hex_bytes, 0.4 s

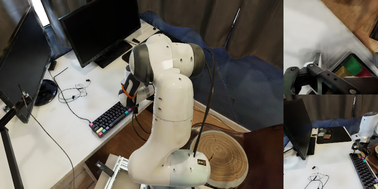R -46 1044 669, 1 100 0, 0 0 -100, 88. Camera 1044, -1 81 59, 100 1 0

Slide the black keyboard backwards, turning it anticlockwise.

73382A7DF800800800000
